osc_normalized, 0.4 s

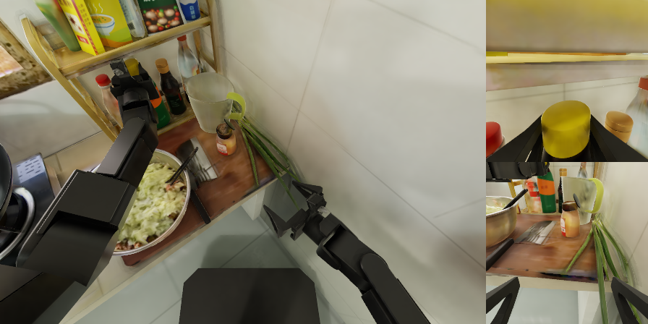R 418 -72 103, 75 63 -18, 64 -77 -1, 99. L 739 329 231, 94 30 14, 31 -95 1, 42. Base. Camera 219 24 613, 50 0 -86, 0 -100 0

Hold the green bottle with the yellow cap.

[0.000, 0.000, 0.000, 0.000, 0.000, 0.000, -0.98, 0.003, 0.000, 0.029, 0.000, -0.008, 0.003, 1.00, 0.000, 0.000, 0.000]
